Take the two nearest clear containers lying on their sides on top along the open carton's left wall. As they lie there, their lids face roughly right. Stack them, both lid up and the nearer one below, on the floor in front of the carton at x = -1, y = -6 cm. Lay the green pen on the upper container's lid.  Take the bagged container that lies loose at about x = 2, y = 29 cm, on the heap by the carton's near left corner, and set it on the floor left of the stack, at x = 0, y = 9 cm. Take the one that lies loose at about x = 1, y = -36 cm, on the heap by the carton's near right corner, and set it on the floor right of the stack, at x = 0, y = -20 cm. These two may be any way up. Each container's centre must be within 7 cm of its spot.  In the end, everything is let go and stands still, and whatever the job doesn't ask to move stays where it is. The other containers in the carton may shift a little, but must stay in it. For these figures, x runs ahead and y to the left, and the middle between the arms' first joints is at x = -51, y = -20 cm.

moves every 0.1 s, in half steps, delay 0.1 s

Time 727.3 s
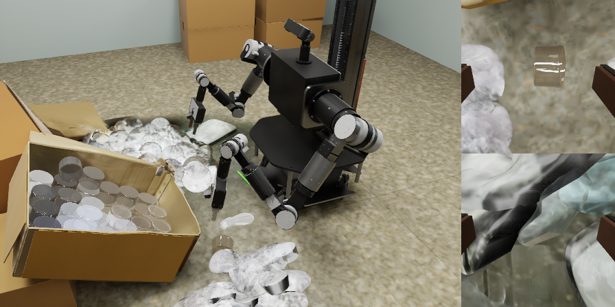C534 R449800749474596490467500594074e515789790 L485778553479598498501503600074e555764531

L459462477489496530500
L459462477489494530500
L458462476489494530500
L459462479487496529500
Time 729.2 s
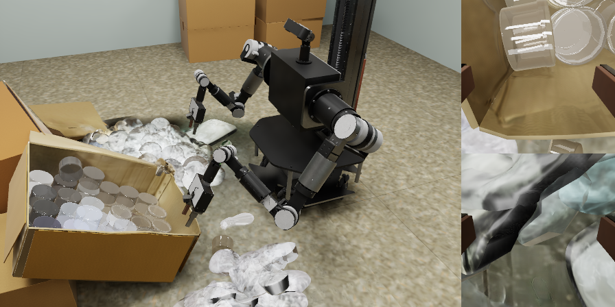C534 R449800749474596490467500594074e515789790 L457781543455586475471512595074e554762529

L458568474496474499500e482492515
L472552477498480499500e487494512
L486530486500490500500e494496506
L495510496e497498503
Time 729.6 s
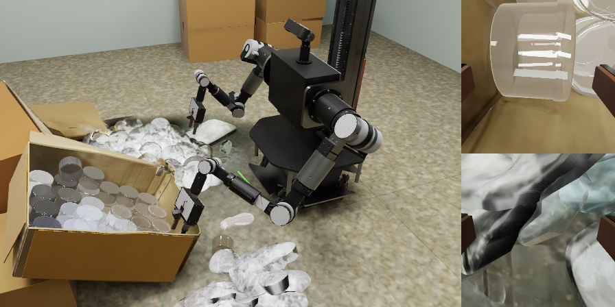C534 R449800749474596490467500594074e515789790 L449794538461586467455513588074e551760532

hold
hold
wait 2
L496508499
L492516497498502499500
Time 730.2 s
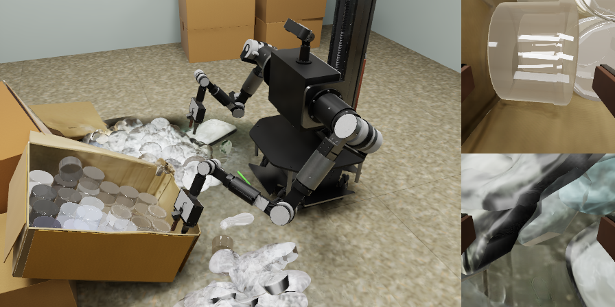C534 R449800749474596490467500594074e515789790 L449795537461586467454513588074e551760532

L492518497
L494516498
L494512498
L494510498
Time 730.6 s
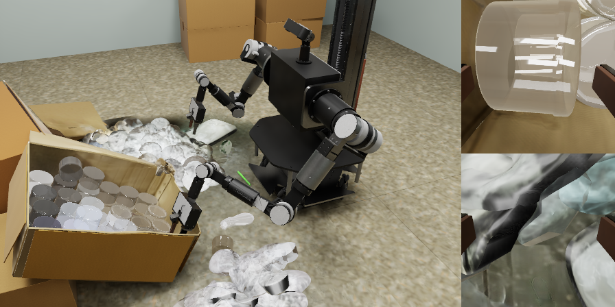C534 R449800749474596490467500594074e515789790 L447799537461586466455514588074e550760533

L496510499
L497510497
L499506497
hold
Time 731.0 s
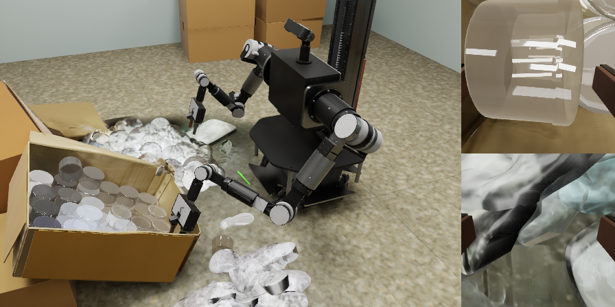C534 R449800749474596490467500594074e515789790 L446800536461586466455514588074e550760533

L500500500501500498492
L500500500501500498492
L499500502500502500484
L499500502500500500484
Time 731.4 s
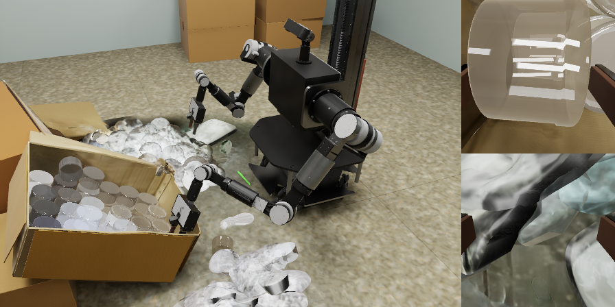C534 R449800749474596490467500594074e515789790 L446800536462586466455515588065e550760533

L499502502500500500484
L501502503500500500492
L501502503500500500492
L510482508501500498492
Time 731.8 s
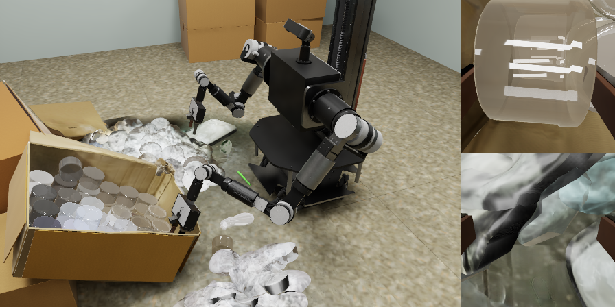C534 R449800749474596490467500594074e515789790 L446800536461585466455515588061e550760533

L519462511
L522434521
L528416529
L526410533
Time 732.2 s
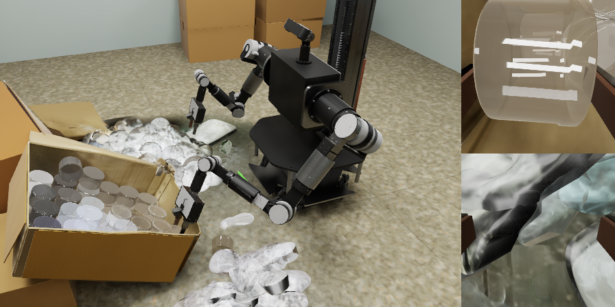C534 R449800749474596490467500594074e515789790 L451790540462586466456515588061e549759533

L526410533
L527414544503506503490
L525418554502512505490
L525430566502520505490
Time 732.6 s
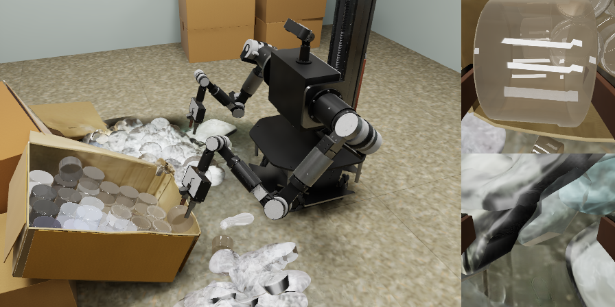C534 R449800749474596490467500594074e515789790 L458770548460586468458514590061e545755535

L523438578504528506490
L522442580507528505490
L522444580507528505490
L521444582504530506490
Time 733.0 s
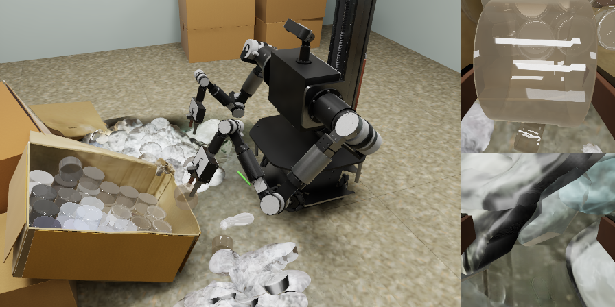C534 R449800749474596490467500594074e515789790 L463757565451585480476509597061e541753539

L521444582504530506490
L522444580506530506490
L522444580506528506490
L511468545503516503490
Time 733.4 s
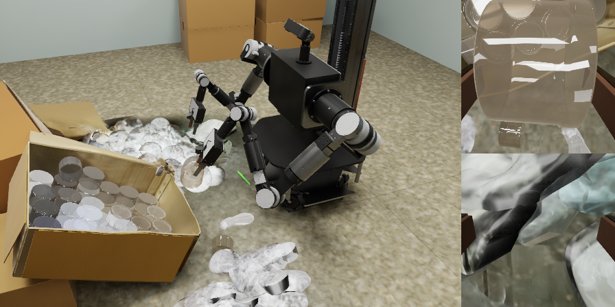C534 R449800749474596490467500594074e515789790 L468745583444583496499504600061e538750544

L501492509
hold
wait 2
L499504504e502504501
L497518514507502498490e509514503
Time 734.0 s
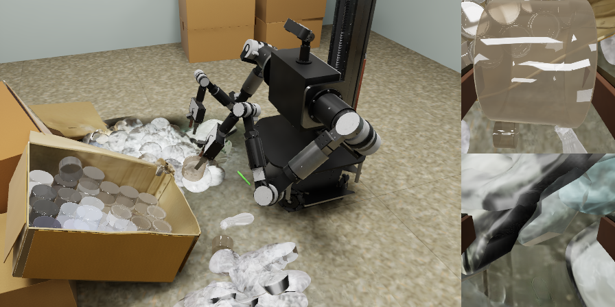C534 R449800749474596490467500594074e515789790 L469742587443582499503503600061e537749546

L495538526514504497490e520530503
L492554533521506495490e530544506
L493566542527506495490e542556509
L496578552532506495490e551564512
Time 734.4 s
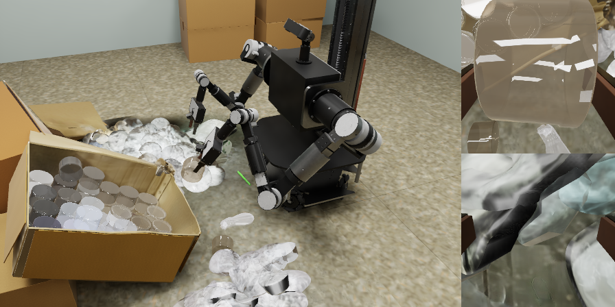C534 R449800749474596490467500594074e515789790 L467751594445583512507490599061e542756547

L497586556537504492490e560570516
L500590558541502492490e570572519
L503590556545500493490e582574521
L507590551547496494490e592574523
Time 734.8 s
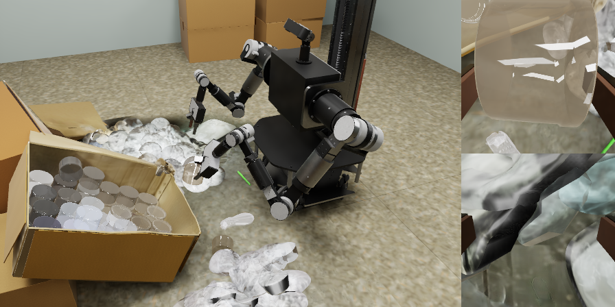C534 R449800749474596490467500594074e515789790 L466769607449577539509460591061e556771551

L510590544547490494490e599570525
L511590534549484494490e607564528
L514590520547480494490e612558530
L519590505544476495490e614548533
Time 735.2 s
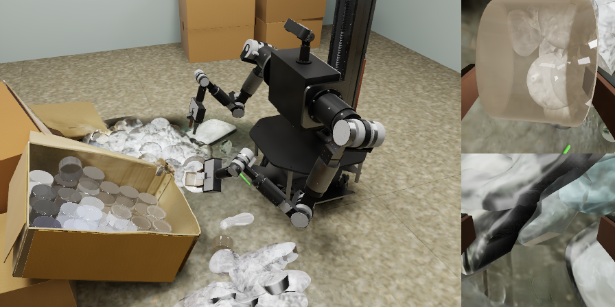C534 R449800749474596490467500594074e515789790 L466787616446559560500429570061e578786557

L522590491541472493490e616540533
L526592480537470492490e611530534
L531588469532468495490e610522531
L536588460527468495490e604514529
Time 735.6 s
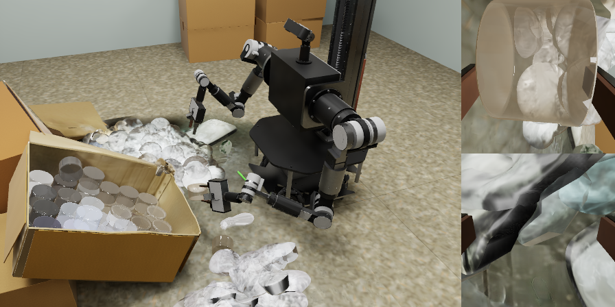C534 R449800749474596490467500594074e515789790 L470805613433541562485411543061e602794564

L540586455524468494490e594508528
L542578454518470492490e585502524
L543568458513474492490e572500520
L538556465510478495490e558498517
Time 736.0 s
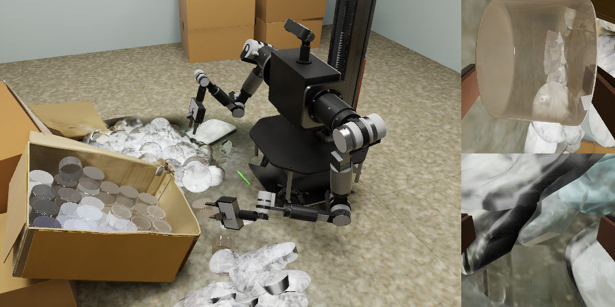C534 R449800749474596490467500594074e515789790 L478822602421535550474406523061e621796569

L529542472508486496490e540496512
L519526483503492497490e521498508
L506508496e509500503
hold
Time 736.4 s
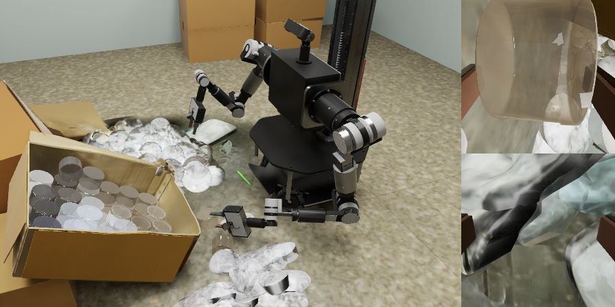C534 R449800749474596490467500594074e515789790 L483829597417535544470406516061e629795571

hold
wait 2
L500512500
L500524500
L500516500
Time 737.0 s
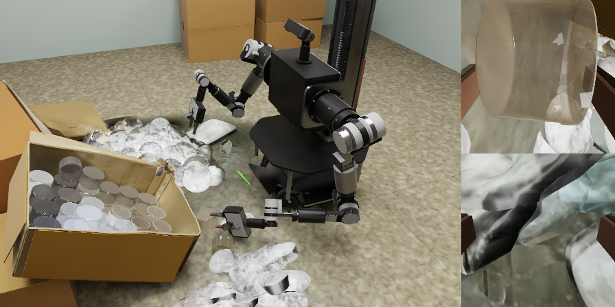C534 R449800749474596490467500594074e515789790 L483831597417534544469406516061e630795571

L500504500500500500514
L500500500500500500514
L500500500500502500505
hold
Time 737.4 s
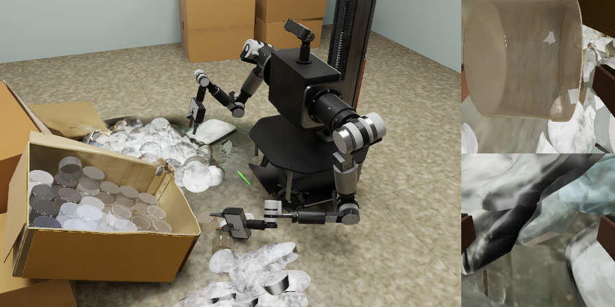C534 R449800749474596490467500594074e515789790 L483832598417534544469406516074e629795570

hold
hold
L511498493
L521494489
L523494489
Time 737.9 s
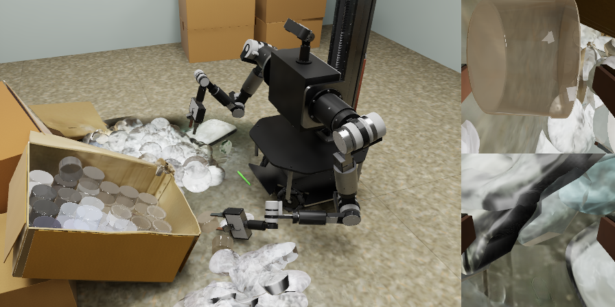C534 R449800749474596490467500594074e515789790 L485832597417534544470406516074e631795569

L526474486
L529456485
L520432490
L510412495
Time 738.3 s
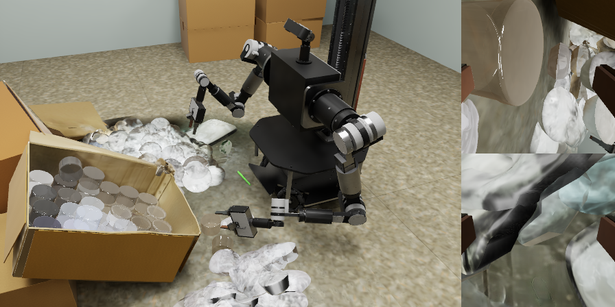C534 R449800749474596490467500594074e515789790 L490824594417535544469406516074e636794569

L503448497
L501488498
hold
hold
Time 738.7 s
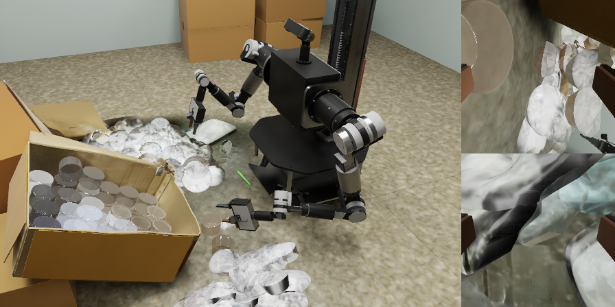C534 R449800749474596490467500594074e515789790 L491815593417534544470406516074e636794572

hold
L499500502498502499500e496500499
L494502506494508498500e483504489
L488502510489516496500e464506476
L488502510483524494500e447506464
L485502505477530492500e434506455
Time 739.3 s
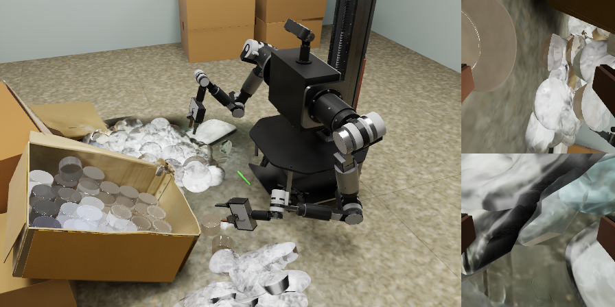C534 R449800749474596490467500594074e515789790 L490816595423540549469408525074e631795569

L487504495472532490500e422502446
L489502483468534488500e417496442
L492498469466534488500e411490440
L496494454464532487500e410484438
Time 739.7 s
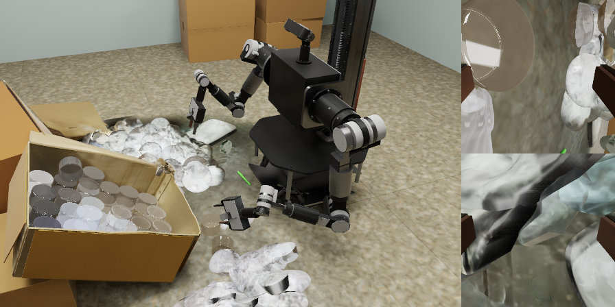C534 R449800749474596490467500594074e515789790 L489818593442558556470420552074e614795557

L500490441464532487500e412478438
L502484430465528485500e417472442
L501480426467522486500e424470447
L502476430470518489500e436470453
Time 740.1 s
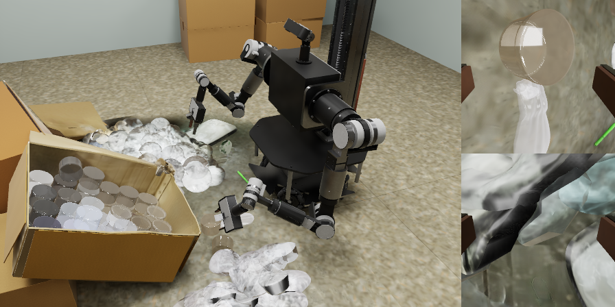C534 R449800749474596490467500594074e515789790 L490816580462579549476441577074e596790545

L504476437474514489500e446472461
L503480450482510491500e460478470
L502486471489506496500e478486484
L500494489e491494495
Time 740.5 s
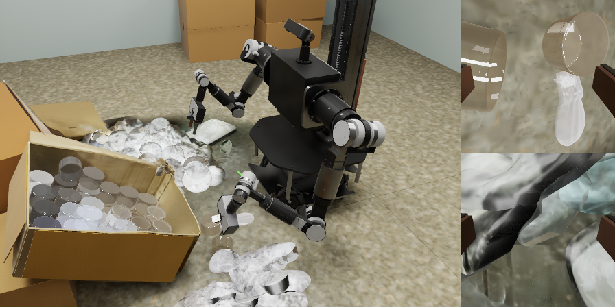C534 R449800749474596490467500594074e515789790 L491812568473588538480456587074e586785537

hold
hold
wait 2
L505518493488510493500e482494504
L511550474458534476500e438480514
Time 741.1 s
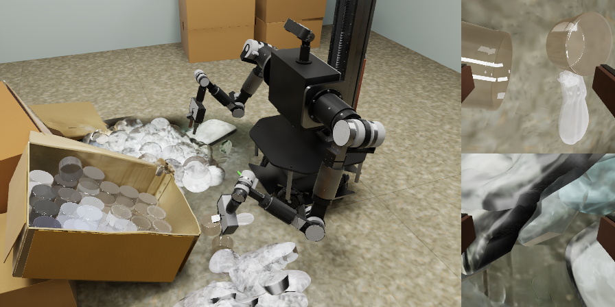C534 R449800749474596490467500594074e515789790 L492813567475590536481459589074e583783537

L514550456439548467500e409466522
L506520460452538474500e429470519
L500502483481514489500e469486508
hold
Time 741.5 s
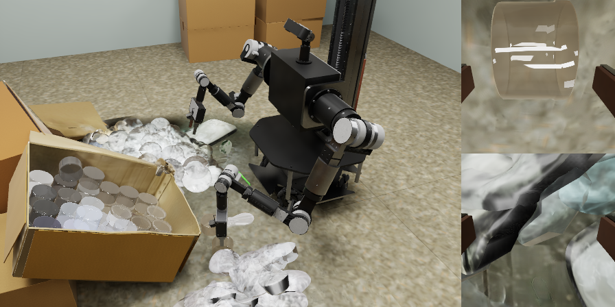C534 R449800749474596490467500594074e515789790 L494820559500600506503494600074e570779540

hold
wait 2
L501512503
L503524503500498500500
L504520501
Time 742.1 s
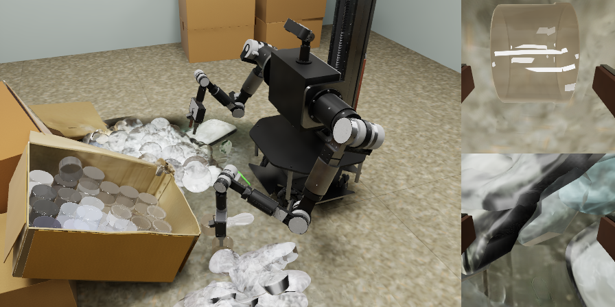C534 R449800749474596490467500594074e515789790 L494822560500600506503494600074e570779541

L502518501
L502520501
L502520501
L500520500
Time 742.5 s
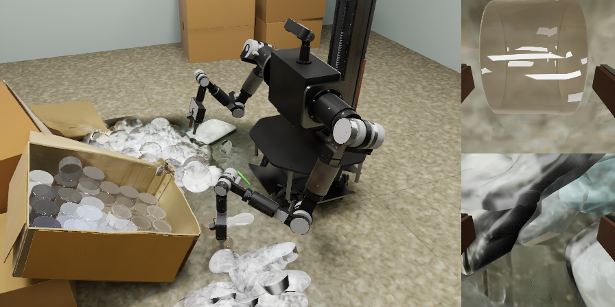C534 R449800749474596490467500594074e515789790 L494826560500600506502494600074e572780541

L501512498500500500492
L503502499500500500492
L502500501500500500484
L500500500500500500484
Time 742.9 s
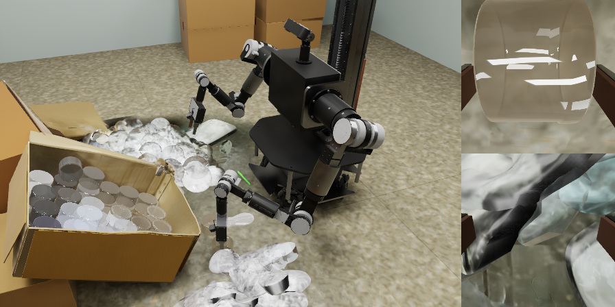C534 R449800749474596490467500594074e515789790 L495828560500600506502494600064e572780541

L500500500500500500484
L500502500500500500492
L500500500500500500492
L500454506502498505492
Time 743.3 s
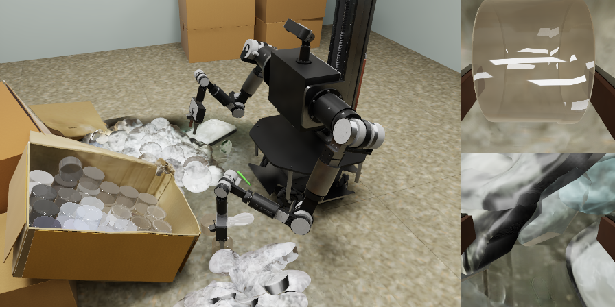C534 R449800749474596490467500594074e515789790 L495828560500600506502494600061e572780541

L499410515505494508490
L493402531511490517490
L491404543515486524490
L494406545516486525490
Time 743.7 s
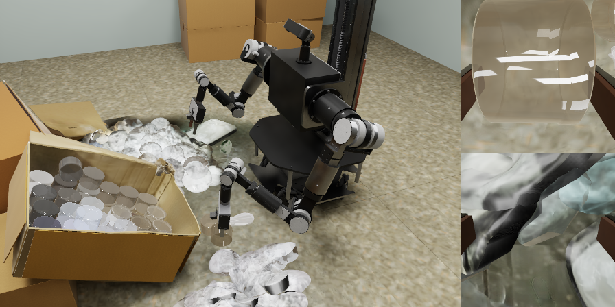C534 R449800749474596490467500594074e515789790 L494810565490599511497488599061e571780543

L494406547516486525490
L497448526510492514490
L498490506
hold
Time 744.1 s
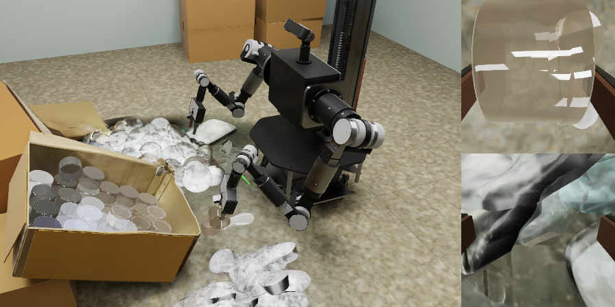C534 R449800749474596490467500594074e515789790 L493795572475595519491479597061e572782549

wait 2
L499502504e504502501
L495510513505498504490e511508504
L490520526512494507490e524514509
L488526538519492507490e531518513
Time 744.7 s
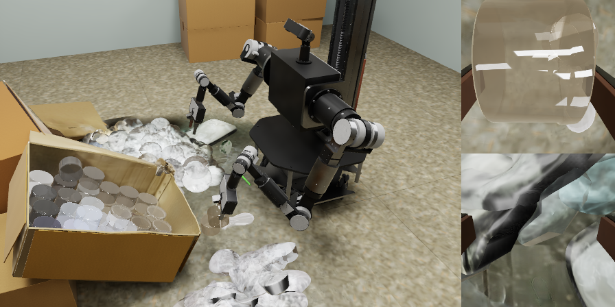C534 R449800749474596490467500594074e515789790 L492797574473594521491475596061e574783550

L485532548523490508490e539522516
L482536555526488510490e548524520
L483536558530486511490e556526522
L485534558533482510490e563526525
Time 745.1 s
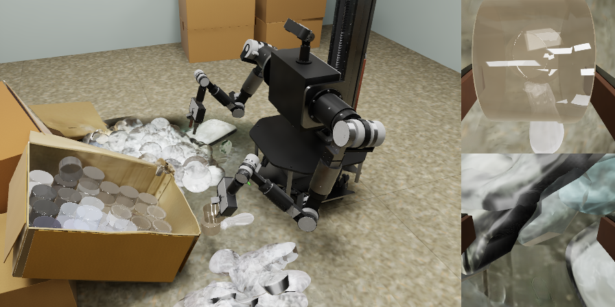C534 R449800749474596490467500594074e515789790 L487803585463585536486456589061e583788553

L486530557535480510490e566526528
L486528550536476511490e573524528
L489526543539474510490e576520530
L494522534537474509490e576516530
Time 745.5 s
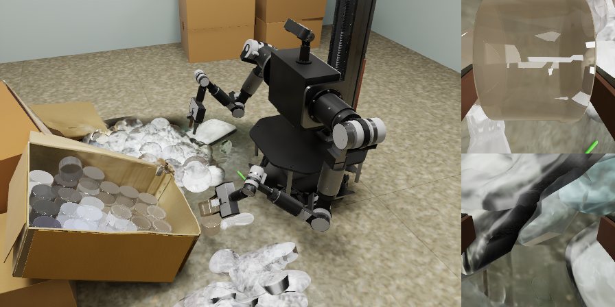C534 R449800749474596490467500594074e515789790 L482809597447568550478432570061e598793559

L496518524535472509490e576514530
L499518515533472508490e575510529
L505518504531472507490e573506528
L508514496528472506490e567502526
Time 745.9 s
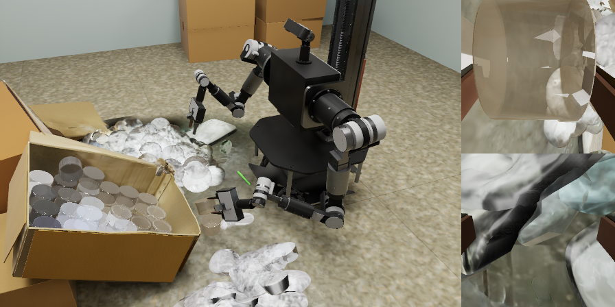C534 R449800749474596490467500594074e515789790 L481811602431549553472414543061e614795566

L510514491524474504490e558500523
L510514489520478503490e550498520
L510512489516484504490e539498516
L508508490512488502490e528498512
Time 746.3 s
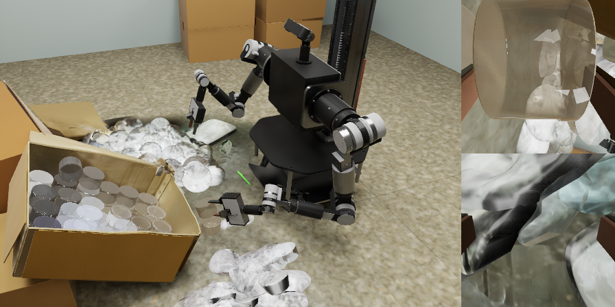C534 R449800749474596490467500594074e515789790 L482813599419537546470407521061e626796570

L505506493506492500490e517498506
L503502499e508500503
hold
hold
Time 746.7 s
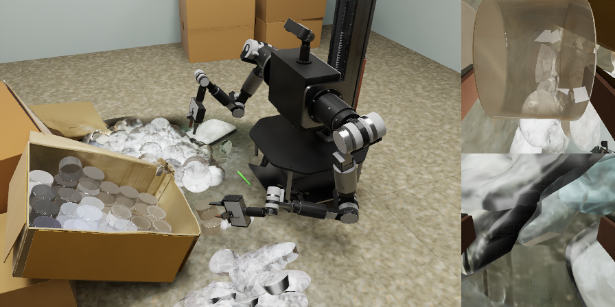C534 R449800749474596490467500594074e515789790 L483814598417535544470406516061e629795572

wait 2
L500506500
L500512500
L500514500
L500514500
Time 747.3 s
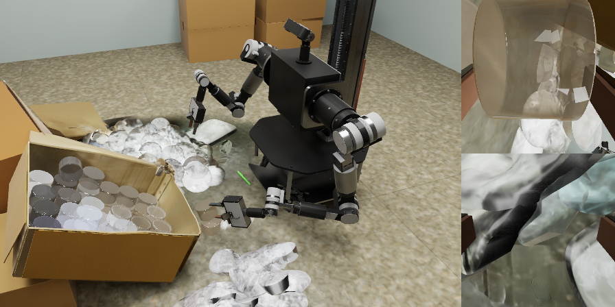C534 R449800749474596490467500594074e515789790 L483816598417534544469406516061e629795571

L500508500500500500514
L500502500500500500514
L500500500500500500506
hold
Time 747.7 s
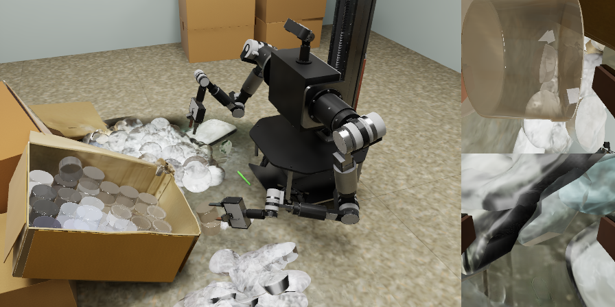C534 R449800749474596490467500594074e515789790 L483817598417534544469406516074e630795570

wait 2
L510498495
L519498488
L522498487e523498477
L523498489
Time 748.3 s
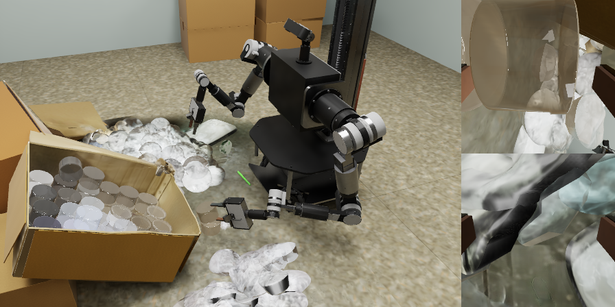C534 R449800749474596490467500594074e515789790 L485817597417534544469406516074e632795569

L523476489
L521452489
L513434492
L508420496
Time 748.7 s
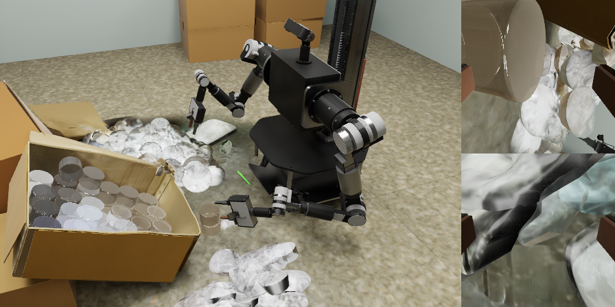C534 R449800749474596490467500594074e515789790 L490809594417535544469406516074e635794564

L503452499
L511480506e490480375
L504500501
hold
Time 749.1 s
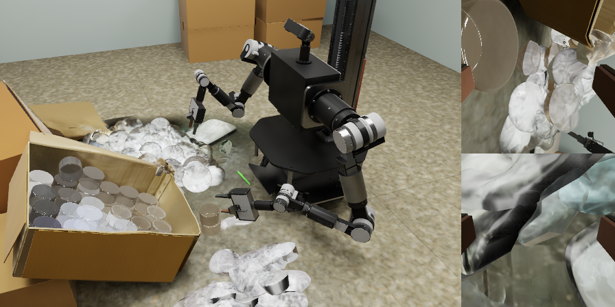C534 R449800749474596490467500594074e515789790 L490801594417534544469406516074e634791542

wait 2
L499502496497502501500e495498490
L495510485490508498500e482494472
L489518471479516494500e464490453
L487518455472522496500e451482435
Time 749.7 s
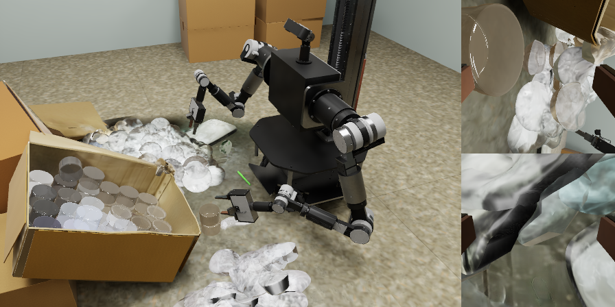C534 R449800749474596490467500594074e515789790 L490803592420538546469408523074e631790538

L486512444467528497500e444472420
L490504435465534496500e436462413
L494490430465538498500e435454410
L500474430466540500500e438446412
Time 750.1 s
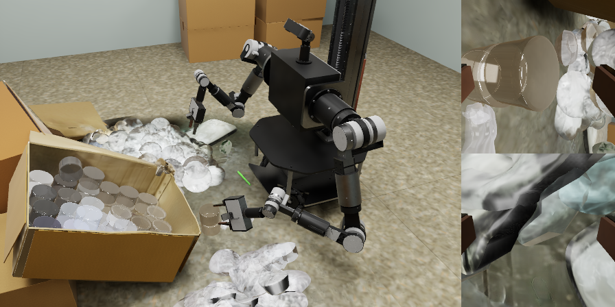C534 R449800749474596490467500594074e515789790 L488806580434554552475419553074e619784521

L506462432471540502500e447442417
L508454437476536502500e454442428
L510452448482532504500e464448442
L509460463488524504500e475458457
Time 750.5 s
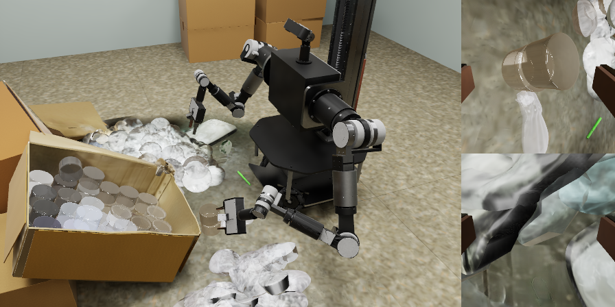C534 R449800749474596490467500594074e515789790 L491798566450565557495432573074e608772505

L504476476492512504500e486474474
L501490492497504501500e495490492
hold
hold
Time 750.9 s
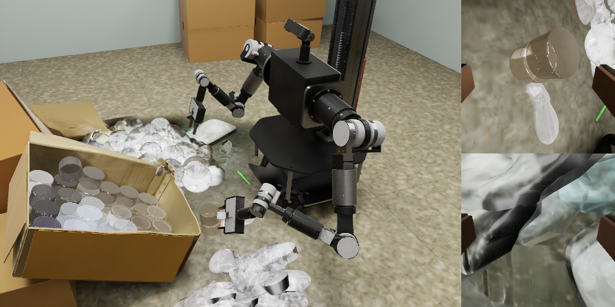C534 R449800749474596490467500594074e515789790 L492794562454567559503435576074e605767499

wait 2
L499498496497502501500e497496497
L499492485488510504500e489488490
L499486472478520507500e479476482
L500476460472526511500e472466473
